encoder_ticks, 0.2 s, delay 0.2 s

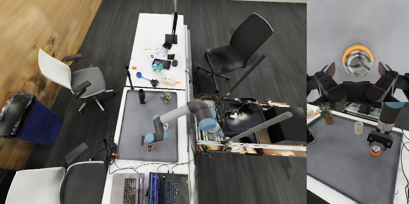R joints -164 -60 96 -126 -90 16, 564 307 51, -1 0 -100, 0 -100 0, 85. Camera 519 569 1502, 3 -45 -89, -100 -7 0
188,1366,3143,615,1023,2236,85

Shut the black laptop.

242,1337,3014,772,1023,2290,85
